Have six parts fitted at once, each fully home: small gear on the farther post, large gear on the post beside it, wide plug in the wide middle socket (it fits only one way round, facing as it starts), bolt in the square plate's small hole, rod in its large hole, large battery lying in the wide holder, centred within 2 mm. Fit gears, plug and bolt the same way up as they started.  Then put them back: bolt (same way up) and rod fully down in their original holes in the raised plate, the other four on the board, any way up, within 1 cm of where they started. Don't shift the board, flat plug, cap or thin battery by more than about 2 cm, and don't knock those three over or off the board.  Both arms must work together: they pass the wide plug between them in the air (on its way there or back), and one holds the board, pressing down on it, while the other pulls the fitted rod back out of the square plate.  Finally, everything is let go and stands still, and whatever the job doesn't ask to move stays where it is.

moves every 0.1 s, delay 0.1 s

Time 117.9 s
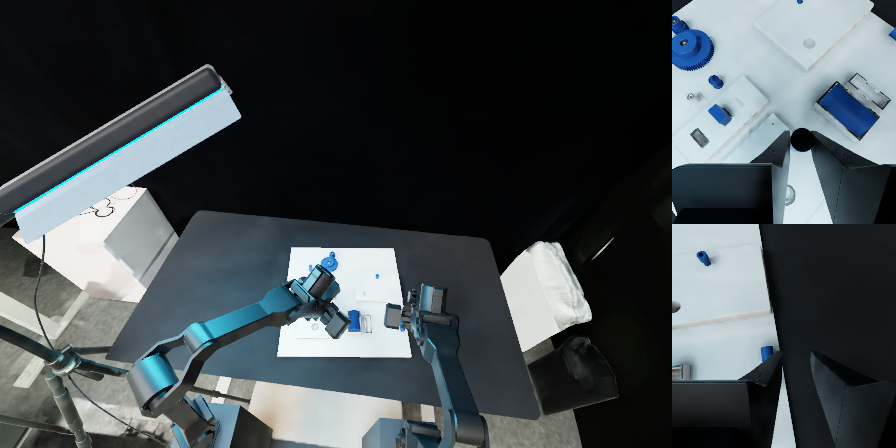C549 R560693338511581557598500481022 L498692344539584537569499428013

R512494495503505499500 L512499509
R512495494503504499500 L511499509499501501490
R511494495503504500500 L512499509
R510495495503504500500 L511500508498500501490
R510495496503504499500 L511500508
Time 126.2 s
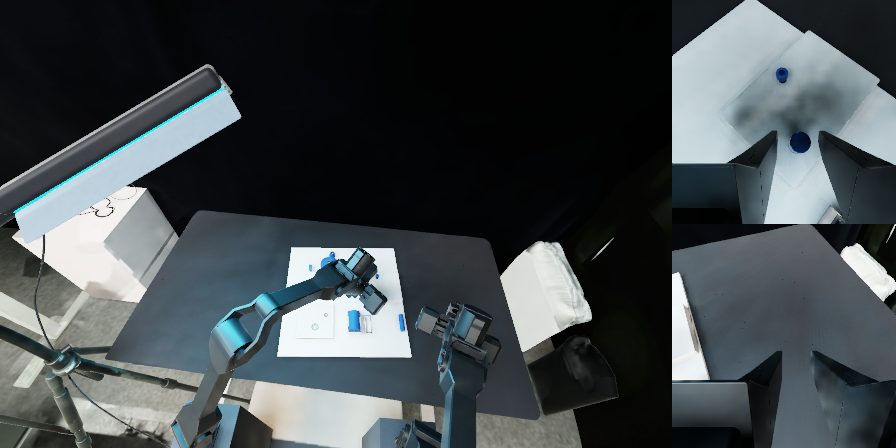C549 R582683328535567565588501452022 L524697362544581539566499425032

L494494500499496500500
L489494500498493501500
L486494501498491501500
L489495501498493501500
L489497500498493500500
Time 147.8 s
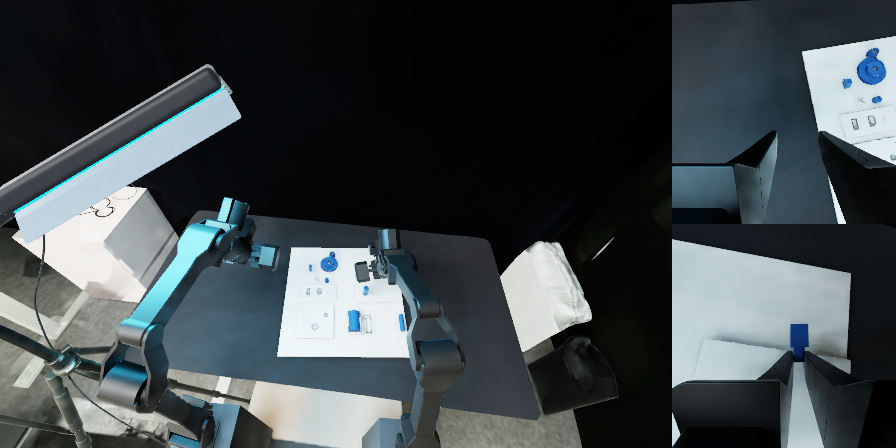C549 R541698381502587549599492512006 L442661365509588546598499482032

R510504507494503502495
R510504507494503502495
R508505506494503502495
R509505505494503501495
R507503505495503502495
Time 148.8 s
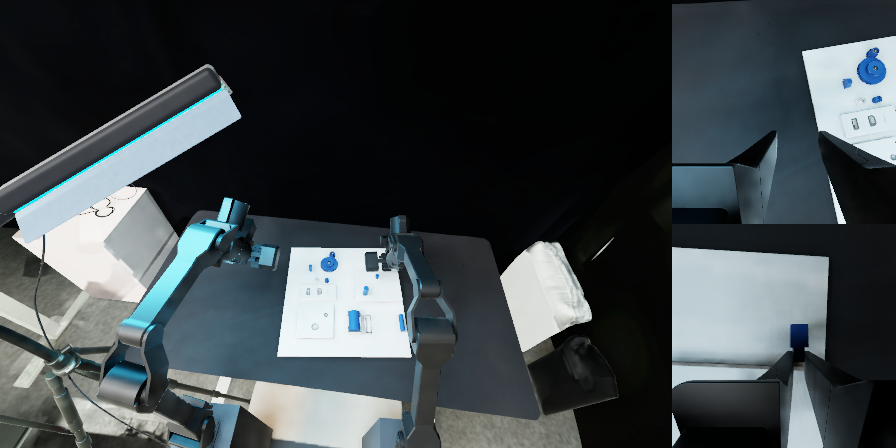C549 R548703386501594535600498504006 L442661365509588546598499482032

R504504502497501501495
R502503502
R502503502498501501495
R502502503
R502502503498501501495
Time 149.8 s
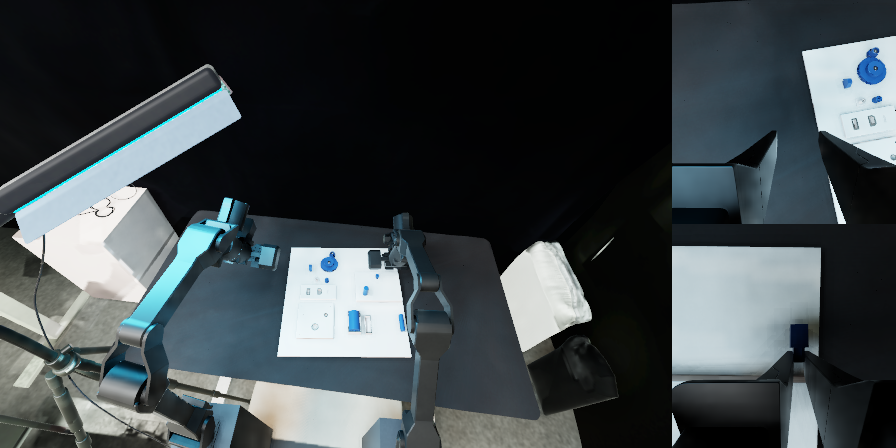C549 R551706387500596529600500501006 L442661365509588546598499482032

R500505499
R500506499
R500504500
hold
hold
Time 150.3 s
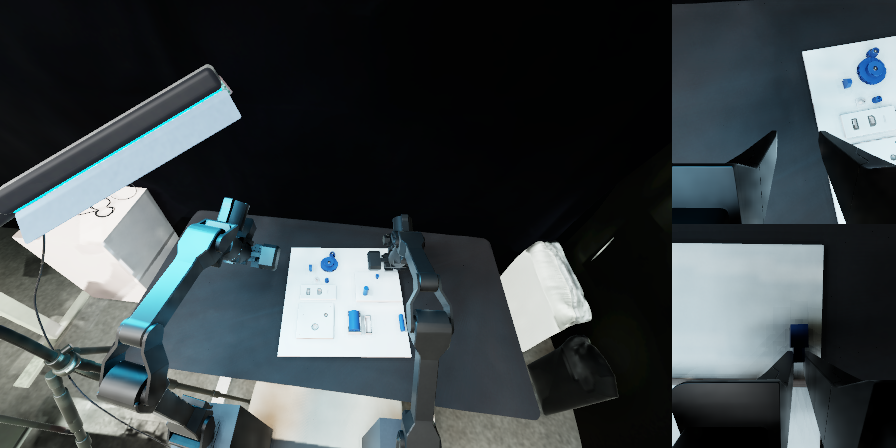C549 R551707387500596529600500501006 L442661365509588546598499482032

hold
R500502499
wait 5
R500500500500500500540
R500501500500500500540
R500501500500500500537
R499497501501499500516
R500497502
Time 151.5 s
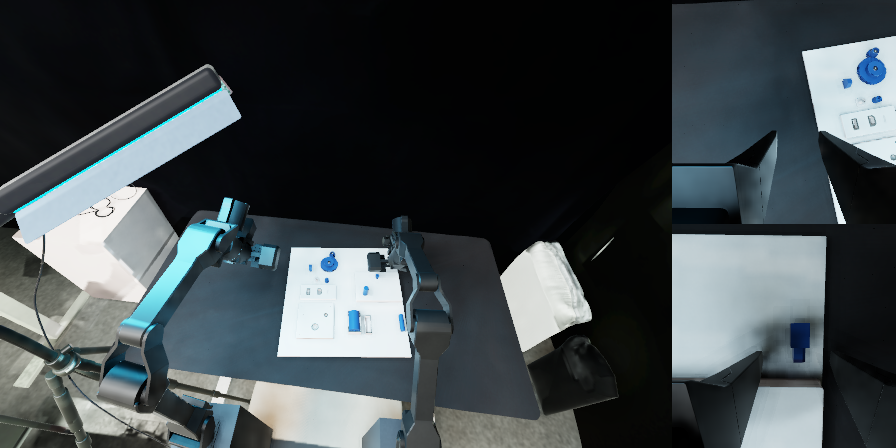C549 R550709387500596528600500501051 L442661365509588546598499482032

hold
hold
R501495499
R501488499
R500484500
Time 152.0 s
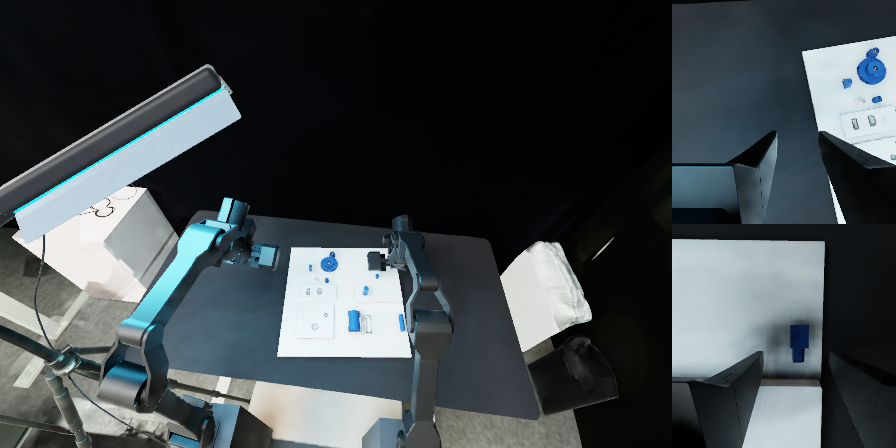C549 R550706387500596529600500501050 L442661365509588546598499482032

R500486501
R495489501
R490491501501498500500
R487491501502498500500
R488492501502498500500
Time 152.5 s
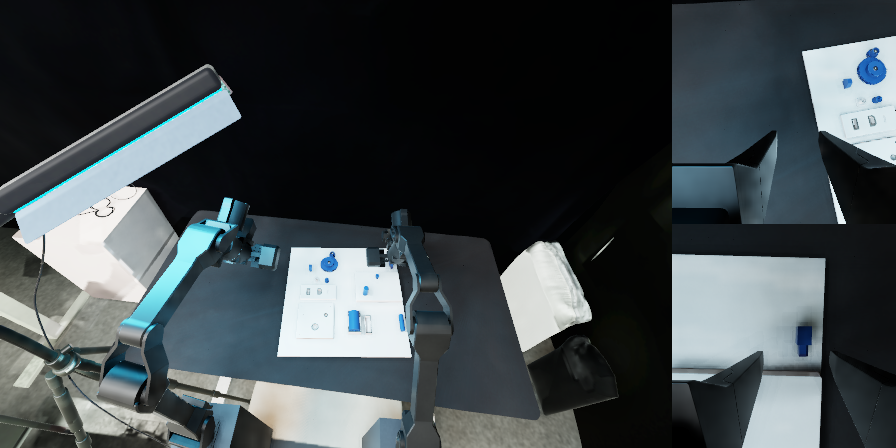C549 R547701387499595530600500503050 L442661365509588546598499482032

R488494501502498500500
R487496501501497500500
R486497501501497500500
R485496502502497500500
R485497501502497500500
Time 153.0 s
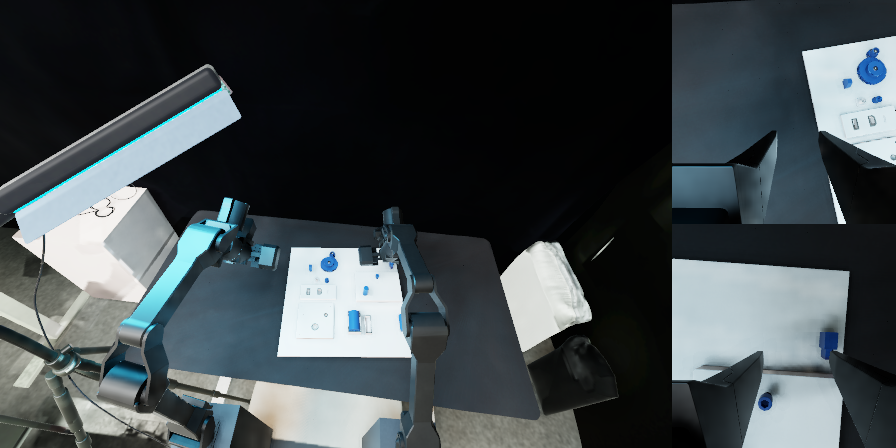C549 R541698388498595532600500508050 L442661365509588546598499482032

R485496501502497501500
R486496501501497501500
R487497501501497500500
R485497501501497500500
R485498501502497500500
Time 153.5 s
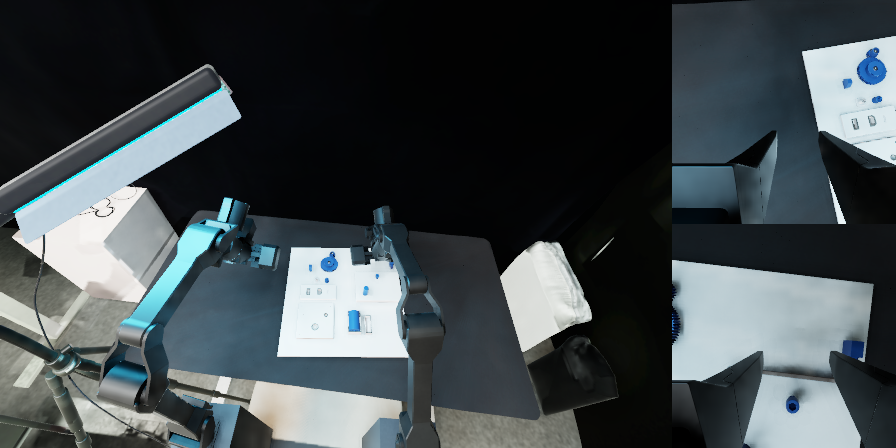C549 R534697389496594534599500513050 L442661365509588546598499482032

R485498502502497500500
R485499501
R485499501501498500500
R485500501501497501500
R491498502
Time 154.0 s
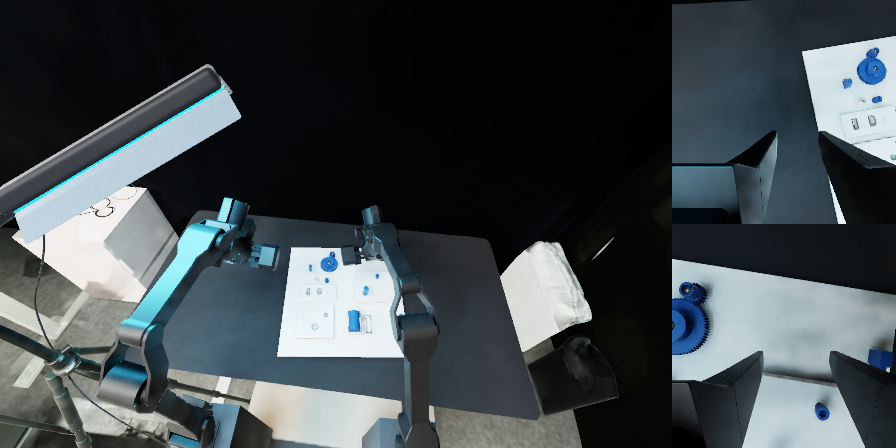C549 R526696389494593536599500517050 L442661365509588546598499482032

R491499501501498500500
R487499502502498500500
R485501501502497500500
R484500501502497500500
R486501501501497500500
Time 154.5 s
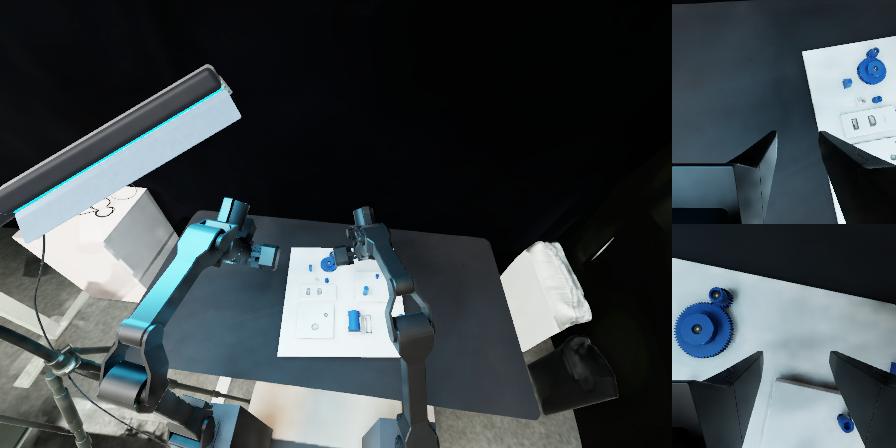C549 R520696390492592538598500521050 L442661365509588546598499482032

R485499502
R484499501501497501500
R490499501
R491500501501498500500
R488501502502498500500
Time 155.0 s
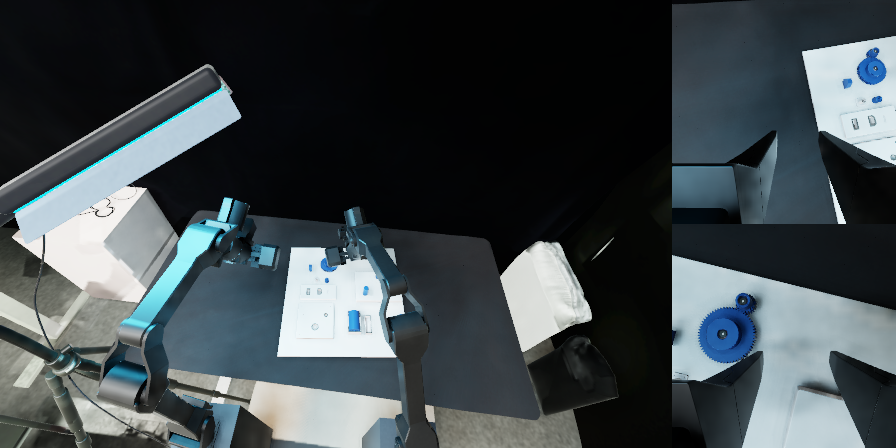C549 R514696391490591539597500524050 L442661365509588546598499482032

R485501501502497501500
R484502501501497501500
R485502501501497500500
R484501501502497500500
R485501502
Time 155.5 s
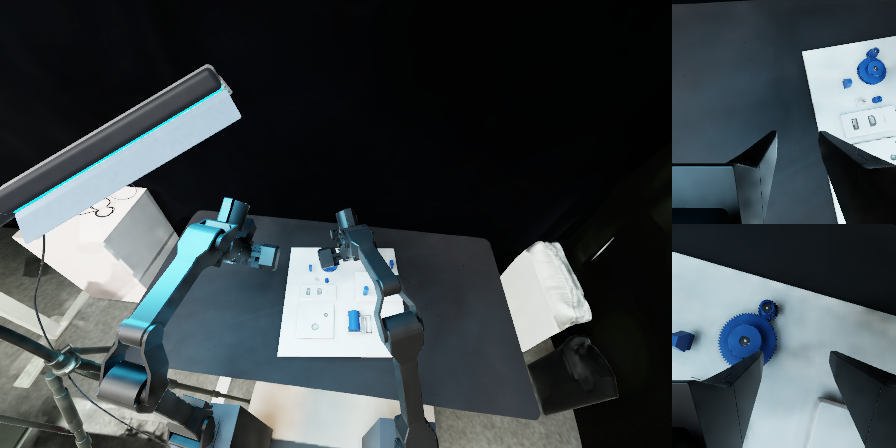C549 R506697391487590541596500530050 L442661365509588546598499482032

R491501502
R492503501501498500500
R490505501
R488505501501498501500
R489504501
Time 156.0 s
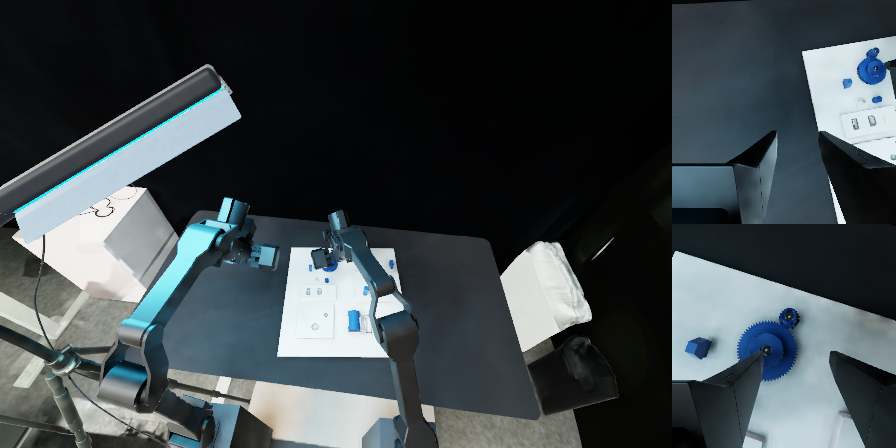C549 R501699392486590542595500532050 L442661365509588546598499482032

R491504501501498501500
R491504501
R492503501
R493503501501499500500
R494502501
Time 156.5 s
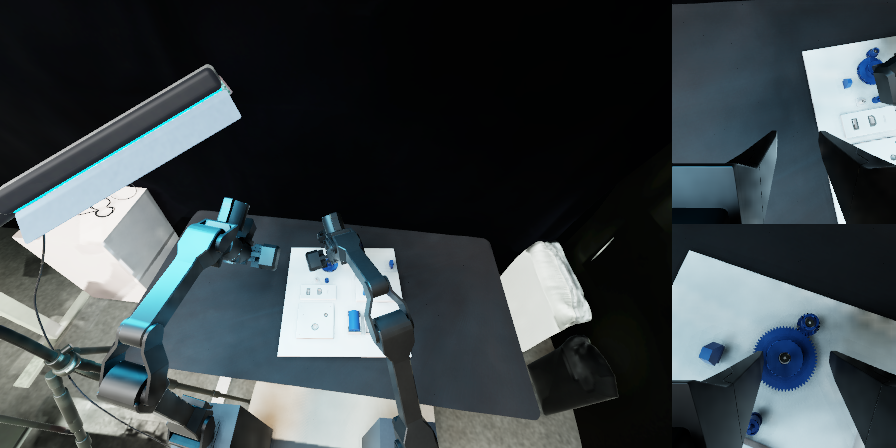C549 R497701392484589543594500534050 L442661365509588546598499482032

R495503500
R496501500
R498503501
R499504501
R499505500
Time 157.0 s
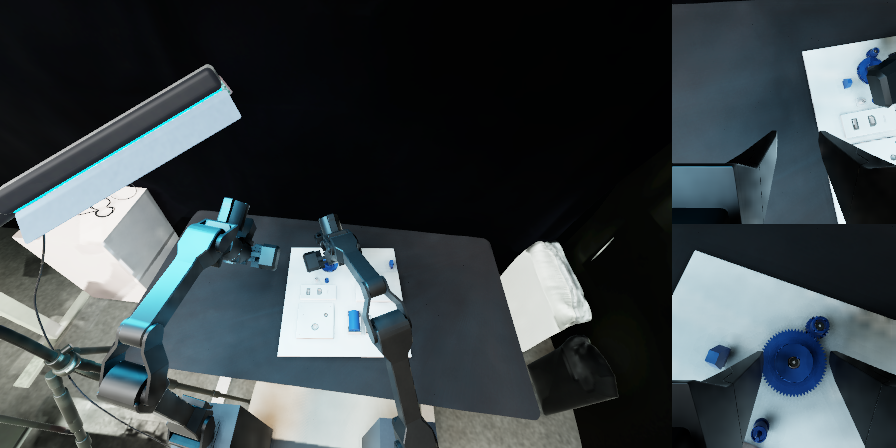C549 R495702393484589543594500535050 L442661365509588546598499482032

R500505500
R500505500
R500505500
R500505500
R500505500500499500500
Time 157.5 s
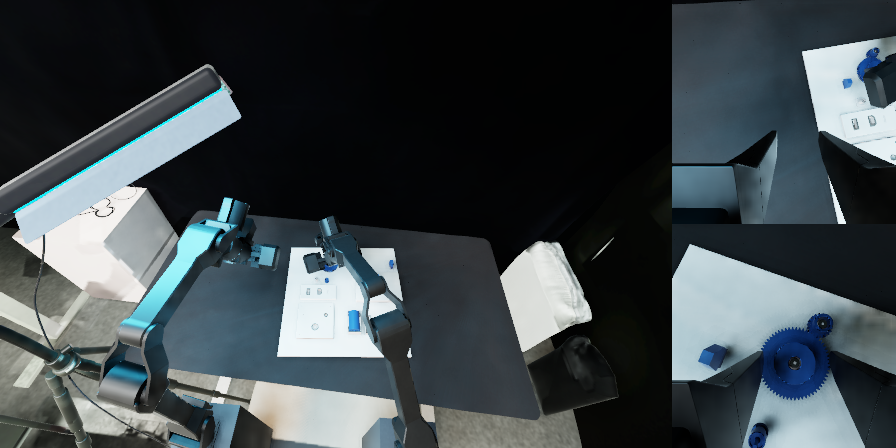C549 R495704393484589543594500535050 L442661365509588546598499482032

R500505500
R499505500
R500504501
R501502500
hold
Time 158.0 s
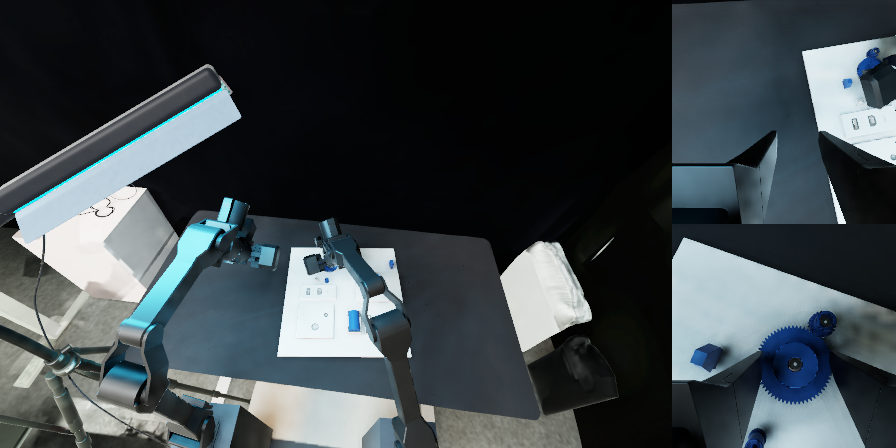C549 R495706393484589544594500535050 L442661365509588546598499482032

hold
hold
R500500500500500500460
R499500500500500500460
R500500500501500500465
R501500501501500500472
